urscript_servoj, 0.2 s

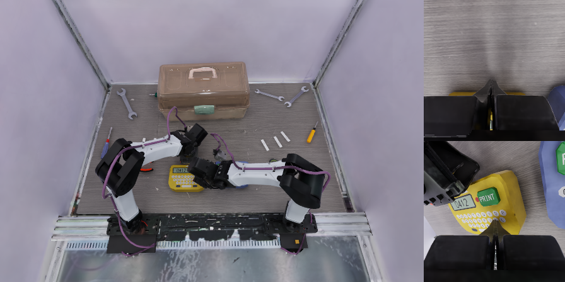R joints 68 97 58 -21 20 91, 173 58 59, 48 31 -82, -34 -80 -49, 0. L joints -42 103 62 -33 -15 -38, 273 93 22, 36 0 -93, -2 -100 -1, 1. Camera -171 -9 972, 50 1 -87, -1 -100 -1
servoj([1.1831, 1.7003, 1.0081, -0.3646, 0.3455, 1.5798]) # right
rq_move(255) # right
servoj([-0.7265, 1.8019, 1.0875, -0.5742, -0.2547, -0.6668]) # left
rq_move(253) # left

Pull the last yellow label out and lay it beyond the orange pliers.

servoj([1.1828, 1.7234, 0.9889, -0.4245, 0.3452, 1.5694]) # right
servoj([-0.6959, 1.8353, 1.1448, -0.5342, -0.2765, -0.6435]) # left
rq_move(255) # left
